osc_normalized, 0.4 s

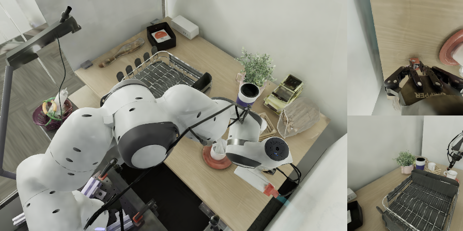R 608 -334 241, 25 2 -97, -11 99 0, 29. Camera 134 -315 1168, 38 37 -85, 70 -72 0

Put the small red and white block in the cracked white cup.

[0.006, -0.004, 0.182, -0.001, -0.001, -0.001, 1.00]
